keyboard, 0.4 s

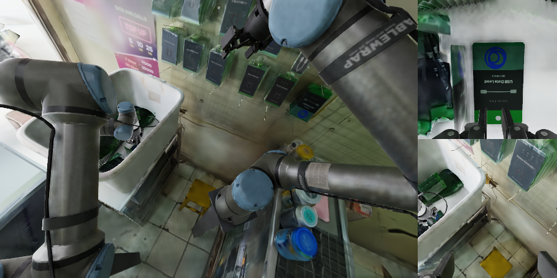R 129 227 515, -20 88 43, 92 2 40, 88. L -307 905 575, 0 100 0, 43 0 90, 19. Camera 663, 15 80 59, 98 -19 0

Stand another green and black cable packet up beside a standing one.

L> d6 f14 w16
